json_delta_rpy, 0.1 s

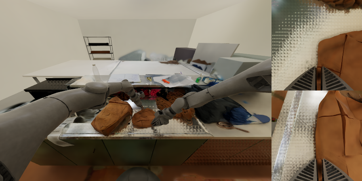R 474 -132 25, 13 46 -88, 97 14 21, 8. L 662 -56 34, 15 -43 -89, -88 -47 7, 8. Base. Camera 63 24 661, 84 0 -54, -1 -100 0

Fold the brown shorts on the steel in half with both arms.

{"right": {"position": {"x": 2.1, "y": -0.6, "z": 2.2}, "rotation": {"roll": 0.8, "pitch": -1.2, "yaw": -1.3}, "grip": 0.00}, "left": {"position": {"x": -0.6, "y": -3.4, "z": 5.7}, "rotation": {"roll": -1.1, "pitch": -0.1, "yaw": -0.2}, "grip": 0.00}}
